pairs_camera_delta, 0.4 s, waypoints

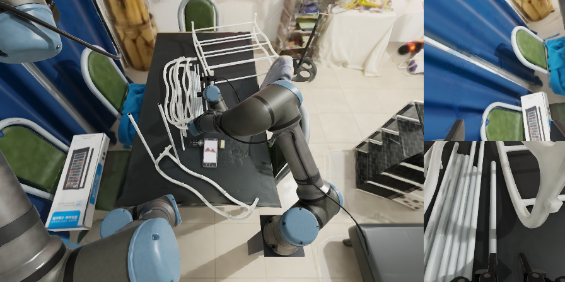R -24 -288 1277, -7 -24 97, 99 -10 5, 24. L -404 -279 438, -53 -13 84, 78 31 54, 88. Camera 972, 0 -52 -86

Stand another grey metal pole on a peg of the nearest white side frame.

R: position x=-9 y=-6 z=-10 grip=+1 | L: position x=+0 y=+0 z=+0 rotation rx=+0.1 ry=+0.0 rz=-0.1
